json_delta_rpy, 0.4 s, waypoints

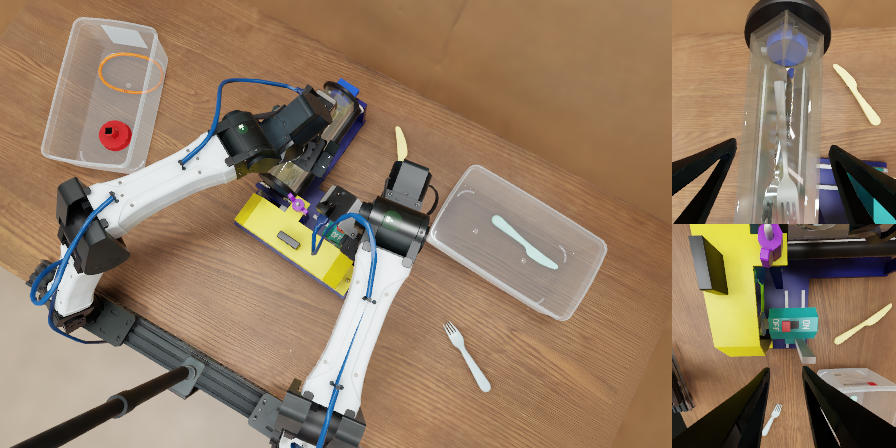R 381 -171 192, 1 17 -99, 99 -10 -1, 35. L 506 9 140, 48 -5 -87, -8 -100 1, 92. Camera 271 -180 959, 14 8 -99, 49 -87 0

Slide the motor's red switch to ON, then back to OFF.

{"right": {"position": {"x": 0.0, "y": -0.3, "z": -0.1}}, "left": {"position": {"x": -15.4, "y": 2.9, "z": 17.3}, "rotation": {"roll": 0.5, "pitch": 1.0, "yaw": 0.0}, "grip": 1.00}}
